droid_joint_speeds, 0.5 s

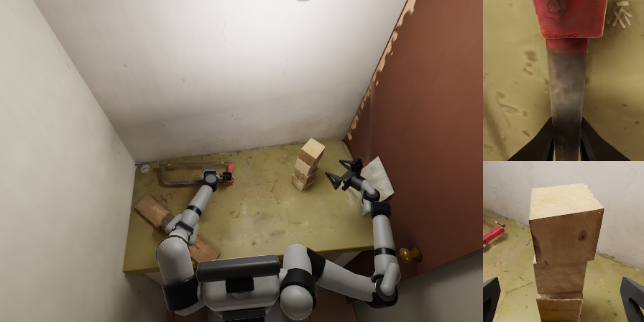R joints 42 74 53 -107 70 6 -51, 442 -434 298, 80 56 -21, 57 -82 -1, 89. L joints -25 5 -31 -65 -72 26 -67, 587 125 40, 26 14 -95, -97 6 -26, 18. Camera -138 -10 1304, 55 -3 -84, -10 -99 -3

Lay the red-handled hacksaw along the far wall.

[0.00, 0.00, 0.00, 0.00, 0.00, 0.00, 0.00, 0.00, 0.01, -0.17, 0.17, 0.29, -0.12, -0.09, 0.18, 0.55]
